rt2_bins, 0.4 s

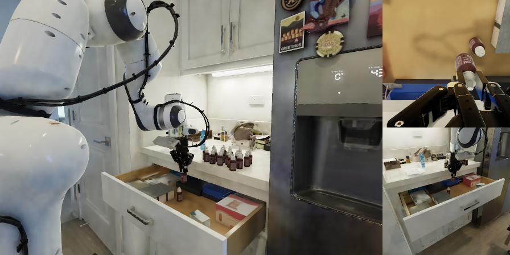R 639 -13 -23, 18 -5 -98, 37 93 2, 19. Camera -183 -369 278, 93 36 -12, 36 -93 0

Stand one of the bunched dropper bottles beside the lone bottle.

0 129 128 89 128 128 128 255
